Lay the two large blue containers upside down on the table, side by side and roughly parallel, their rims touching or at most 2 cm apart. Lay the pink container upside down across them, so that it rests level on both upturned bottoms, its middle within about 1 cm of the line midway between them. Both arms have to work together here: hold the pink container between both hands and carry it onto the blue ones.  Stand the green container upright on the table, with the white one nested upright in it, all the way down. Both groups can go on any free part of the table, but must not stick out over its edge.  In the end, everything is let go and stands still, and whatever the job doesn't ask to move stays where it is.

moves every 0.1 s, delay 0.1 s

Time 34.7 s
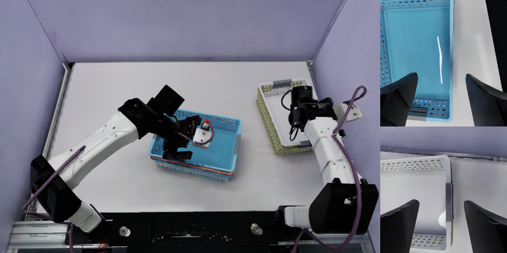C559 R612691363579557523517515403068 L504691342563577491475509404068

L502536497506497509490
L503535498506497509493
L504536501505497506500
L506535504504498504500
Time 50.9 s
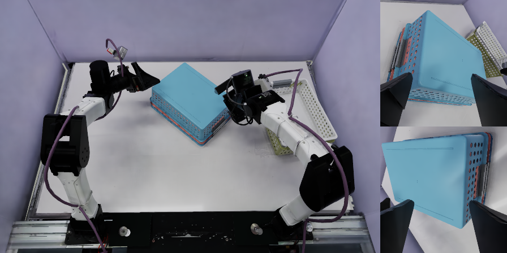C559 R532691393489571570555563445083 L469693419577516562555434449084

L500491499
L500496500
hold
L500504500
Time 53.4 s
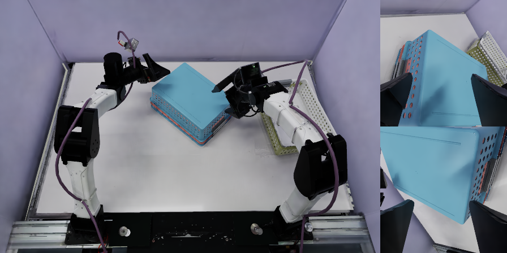C559 R531696397466577555557563447083 L480694433575515565556434450084

R494522497491488508500 L515518509
R494523499492490507500 L512519506
R496521501494492506500 L511516505
R498513502496494505500 L510510504503499499500
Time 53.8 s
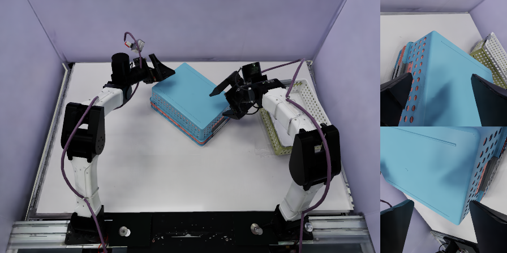C559 R529703396458579544558561446083 L482700434574518565557433453084

R499508503499496504500 L509508503504500499500
R499506504500498504500 L508508501504500499500
R500508505501499503500 L508512500
R500511505 L508515499
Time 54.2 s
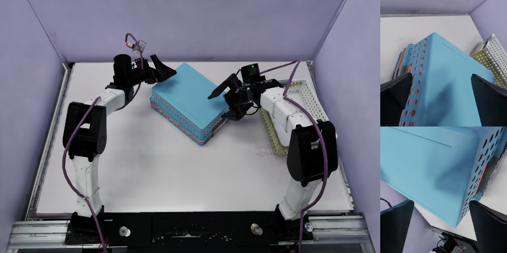C559 R528705396455579542559562448083 L483700435573516566557433452084

R500514504 L508516498
R500517502 L508515498
R501516500498499502500 L507512499
R501515498497499502500 L506510500
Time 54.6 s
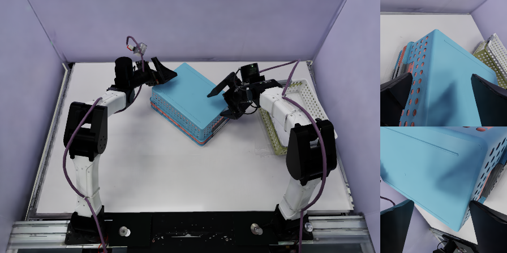C559 R527705398455577544558563449083 L484702434573516566558433453084

R502514497497499501500 L506509500
R502513496497499501500 L506508499
R502513496497499501500 L506509499
R502512496497499501500 L506509499
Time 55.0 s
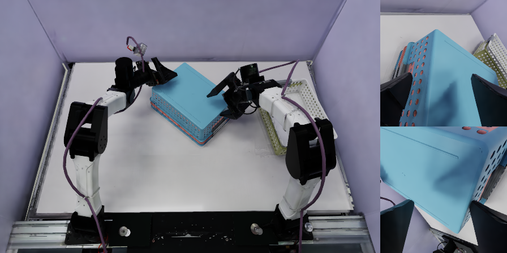C559 R527706399454577544558563449083 L484702434573516566557434452084

R502511496497500501500 L505508499
R503508497 L504506499
R503503499
R502500501 L500498501
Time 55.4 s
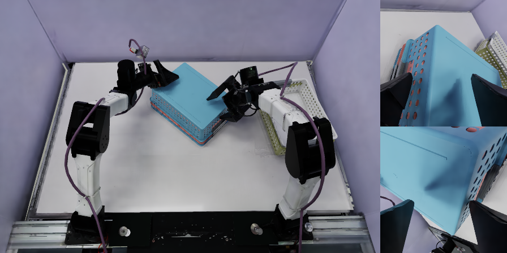C559 R527709397454578541558562447083 L486705434574516565557434452084

R501498502 L499497501
L499498501
hold
hold
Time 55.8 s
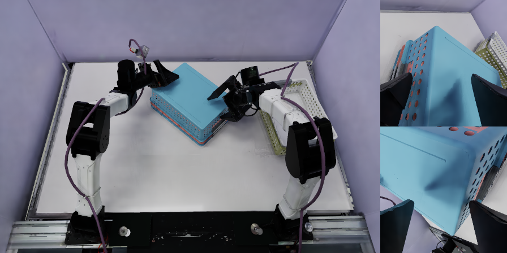C559 R527709398453578542558563448083 L486705434574515566557434451084

R496496505501500501500 L505498496499501500500
R490493511502500501500 L511496490499502500500
R484486518506500503500 L521495481498506499500
R478477525509499505500 L529494474497509498500
R480474523510499506500 L527492474497510498500
R479472522511499506500 L527495473496510498500
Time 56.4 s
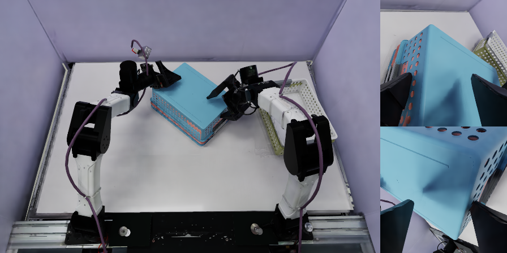C559 R527710400454578542558562447083 L488705433575514565556434450084

R480471519511499506500 L527490472496511498500
R481469518511499506500 L526485472496511498500
R482462515510499506500 L526476473496511498500
R482454513510499506500 L526468473496511498500
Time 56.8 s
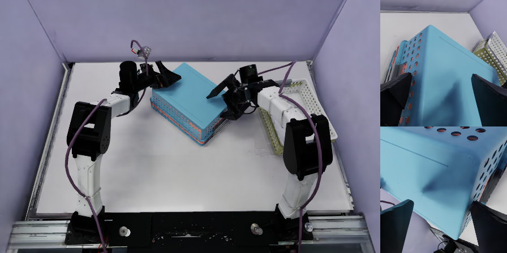C559 R527710400454579541558562447084 L488704433574514566557434451085

R483443511510499505500 L526457472495512498500
R484434510510499505500 L526446472496512497500
R484429509510499505500 L527436473498513497500
R484428508510499506500 L527430473499513497500
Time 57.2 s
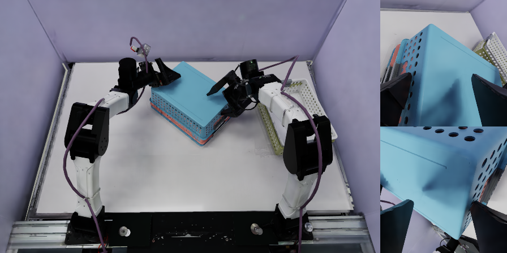C559 R527702400454580540558561445084 L487699432573517566558433454085

R484430508509499506500 L527429472499513496500
R484434508509499505500 L527430471499513497500
R484437511510499506500 L527435471500513496500
R483444513511499506500 L527439471501513496500
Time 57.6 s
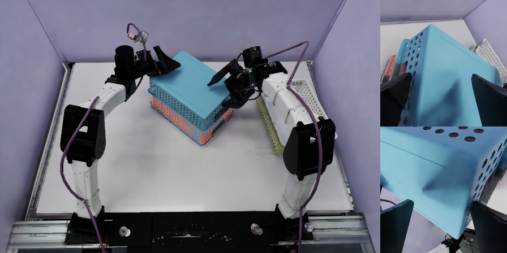C559 R527688401454578541558562447084 L487684433573516567558434452085

R484459513510499506500 L527453470501514497500
R484471512509499506500 L527464469499514497500
R484477511509499505500 L527470469499514497500
R484478511509499505500 L527471469500514497500
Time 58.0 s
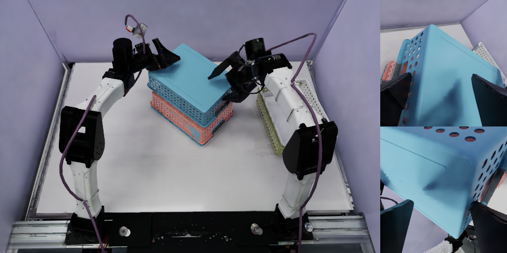C559 R527684401454578542558563447084 L487680434572516567558434453085

R484478512509499506500 L527469469501514496500
R484478512509499506500 L527468469501514496500
R485478512509499506500 L526469471501514496500
R485478513509499506500 L526472471501514496500
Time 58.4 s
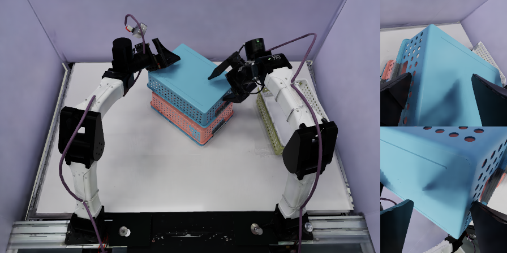C559 R527684401454578542558562447084 L487679433572516567558434453085

R484478513509499506500 L527476472500514497500
R485478513509499506500 L526477472500514497500
R485477513510499506500 L526477472500514497500
R485477513510499506500 L527477472500514497500
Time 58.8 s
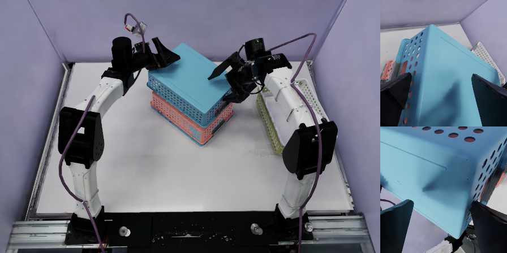C559 R527684401454578542558562447084 L487679433572516567558434453085

R485477513510499506500 L527477472500514497500
R478473506511501506500 L518479462501515497500
R471470499513503507500 L509482453502517497500
R463469489512504507500 L499485443501517497500
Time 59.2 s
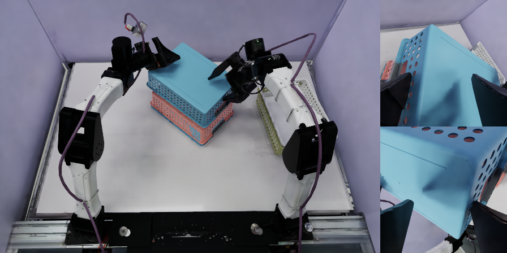C559 R526685400455579541557561446084 L486678432572516567559435452085

R456466481513503508500 L492487438500517496500
R455460482515503509500 L491488439500518496500
R457460484516504510500 L490490439500518496500
R458462485515505510500 L490494439499518497500
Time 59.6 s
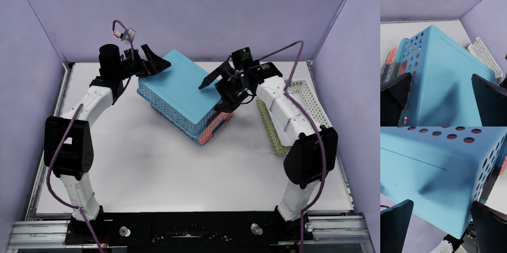C559 R516685389456580541558560445084 L477676421572515568559434452085

R459464486514505510500 L490497440499518497500
R459464487514505510500 L489499440498518497500
R459464487514506511500 L489500439497518496500
R461464488514506511500 L490501439496518496500
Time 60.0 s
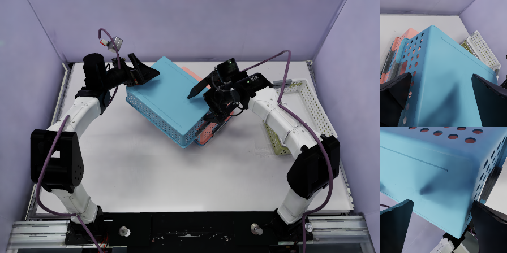C559 R508684379456580540559560445084 L469676412572515567558434452085

R460463488514507512500 L489501438496518496500
R459462489514507512500 L487501439496518496500
R460462490514507513500 L487503439495518496500
R458464491514507514500 L487505441496517496500
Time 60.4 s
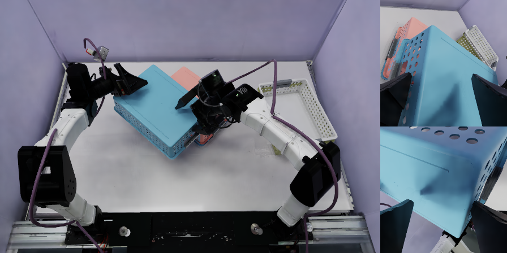C559 R498683368455580540559560446084 L460676402573514567558435451085

R458467491514507515500 L487508443497516496500
R460468494514506515500 L488510446497516496500
R464477501515506515500 L493522456497515496500
R469486508515505516500 L498534465497514496500
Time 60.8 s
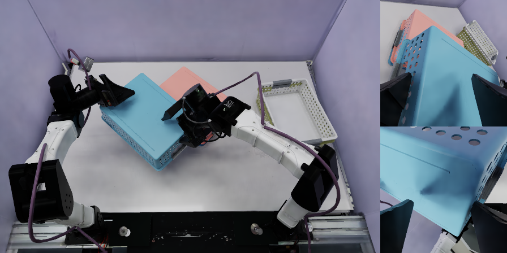C559 R487685358453579540559562447084 L449677392573513567558437449085

R475489515515506515500 L503538471496514496500
R479494521514505515500 L507541477496513495500
R481495526515505515500 L510541483497513495500
R483495528514505514500 L511539485497512495500
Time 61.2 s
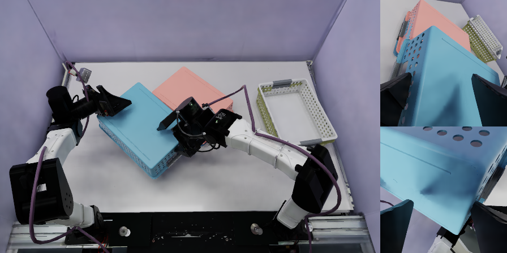C559 R485694355452579539558562447084 L448686390573513567559437449085

R484499527514505513500 L512543485495512495500
R484501528514504513500 L513544485496512495500
R485499528513504513500 L513537484496512495500
R487503527512504511500 L514541483494511495500
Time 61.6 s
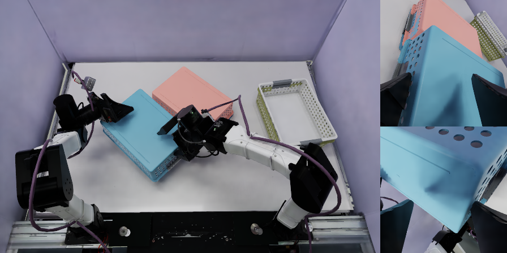C559 R484704356451577541557564449084 L447700391573513567558437449085

R488501527512503511500 L515536483495511495500
R489499527512503511500 L516535483495511495500
R490494526511503510500 L516530482494511495500
R492491526511503509500 L517525483493510494500
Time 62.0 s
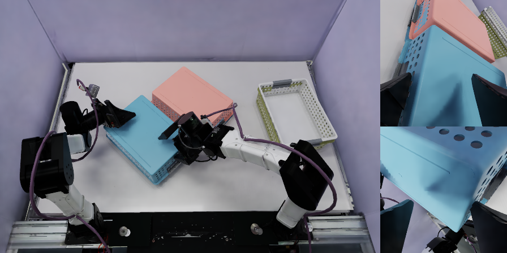C559 R484712357450577540557564448084 L447709392573514567558436449085

R493487527511503509500 L518520485493510494500
R495488527511503509500 L519520485492510494500
R496489526510504508500 L519521485491510494500
R495486526511504508500 L517518485491509495500
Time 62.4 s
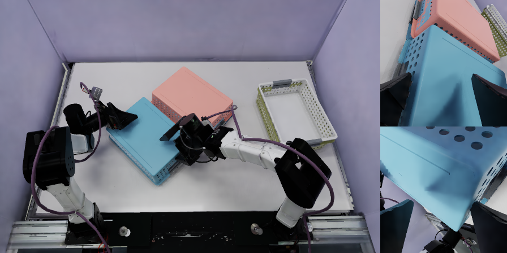C559 R485715357450577540557564449084 L448712393574513566557436448085

R495484526511504508500 L517516485491509495500
R495483526511504508500 L517516485491509495500
R497485527511504508500 L517517486491509495500
R497485526510504507500 L517517486490509495500
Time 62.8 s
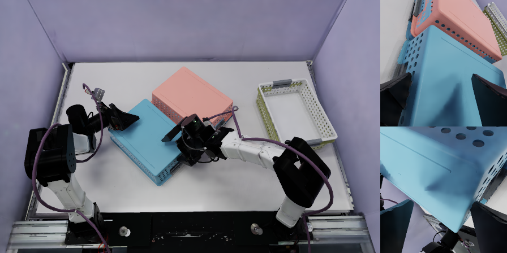C559 R487717358450577539557563448084 L450715393575513565557436448085

R495482525511504508500 L515514486491509495500
R492480524511504508500 L514513485491509495500
R492480522511504508500 L513513484491509495500
R492480522511504507500 L513513484490509495500
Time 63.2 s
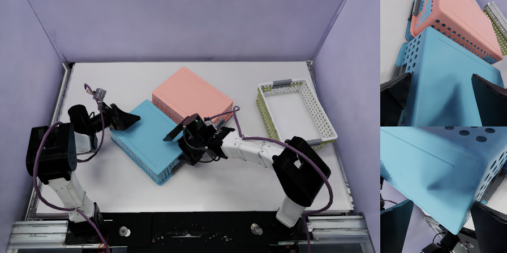C559 R488718359450577540557563448084 L450715394575513565556436448085

R492480522510504507500 L513513484490509495500
R492480522510504507500 L513513483490509495500
R492480522510504507500 L513513483490509495500
R492480521510504507500 L513513483491508496500
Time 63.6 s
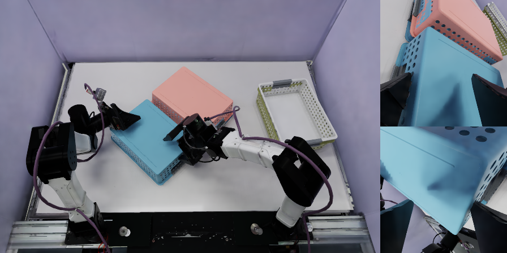C559 R488718359451577540557564448084 L450715394575513565556435448085

R491481520510503507500 L513513482491508496500
R491481519510503507500 L513513482491508496500
R491481519510503507500 L513513482491508496500
R491481519510503507500 L513513482491508496500
R492481520510501507500 L512515480490506496500
R492482520510498507500 L510518478490504496500
R494487518509498506500 L508519480491503496500
R496492514507499504500 L507519482491503497500
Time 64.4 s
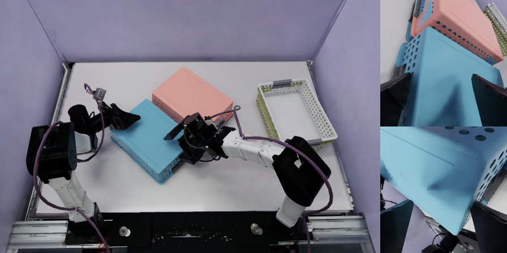C559 R488718360450577541557564449084 L450715394574512566557436448085

R500500504503500501500 L501518489492500498500
R506508496501500497500 L494518496493498499500
R513507489500500497500 L487514503493497499500
R521505482499500496500 L479511509493497499500
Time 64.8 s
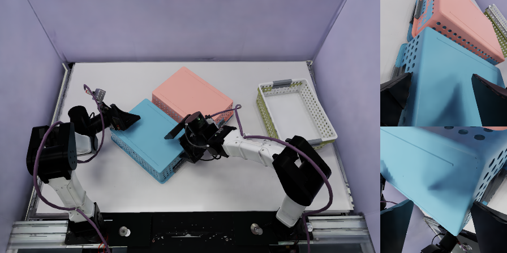C559 R489718361450576541557565450084 L450715394574511567557437448085

R523488480499500496500 L477496511493497500500
R522470481499499496500 L477480511495497500500
R524460492503504493500 L489462518497498502500
R530461501505509487500 L501446525499500504500
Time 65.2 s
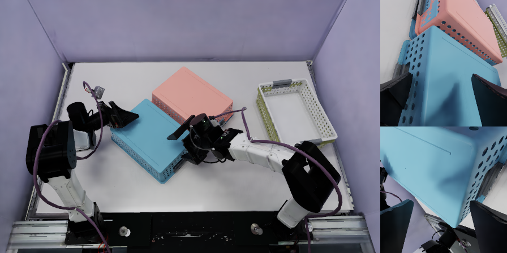C559 R492713359448574543556567452084 L449715396575515565555431453085

R534466509507514483500 L515444534499502506500
R537470511507516480500 L524452537497504507500
R538481509506516480500 L526475535493503508500
R538488507506515481500 L521494535491501509500
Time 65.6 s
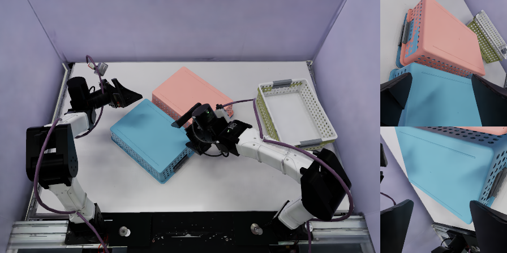C559 R497698366461571559554569453084 L458692407580516558552434446085

R535495503505514482500 L514511533490499509500
R533497502505513483500 L513520534489499509500
R530494503506513484500 L514517535491499509500
R529493503506512485500 L514511535494500509500
